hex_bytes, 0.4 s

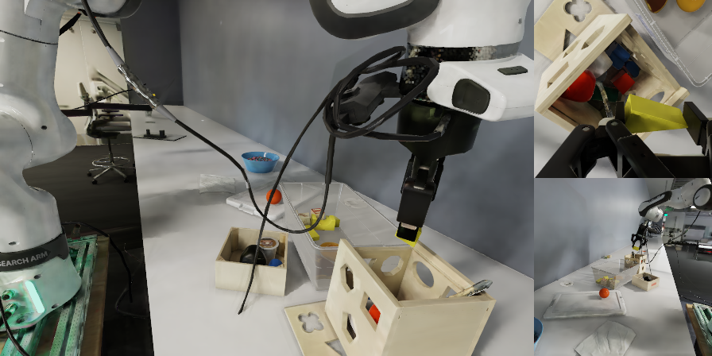R 204 161 326, 14 96 23, 52 -27 81, 57. Camera 374, 2 33 94, 100 -5 0

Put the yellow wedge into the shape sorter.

8117D6A828078057B1CD4
